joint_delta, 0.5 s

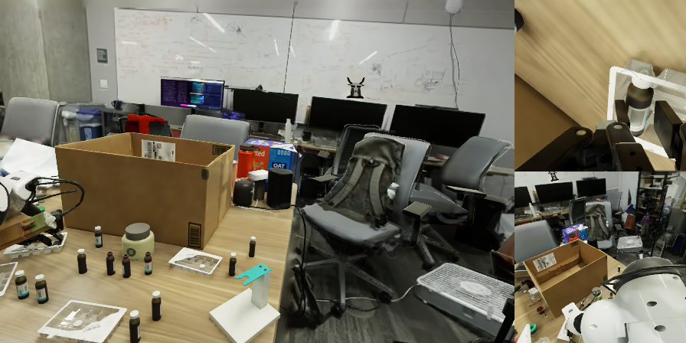R joints 72 58 -31 -122 13 197 0, 536 348 27, 58 2 -81, -58 71 -40, 21. Camera 27 -302 449, 95 17 -27, 20 -97 9

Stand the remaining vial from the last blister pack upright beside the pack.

R496516506509501509503501
